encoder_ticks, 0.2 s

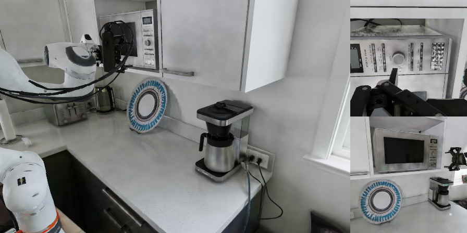R joints -19 -44 7 -141 -62 189 -23, 508 24 605, 99 -11 -4, -4 2 -100, 87. Camera -168 -722 684, 75 56 -36, 60 -80 -1
1830,1544,2131,445,1347,4202,1781,87

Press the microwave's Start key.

1847,1515,2119,421,1339,4186,1776,86
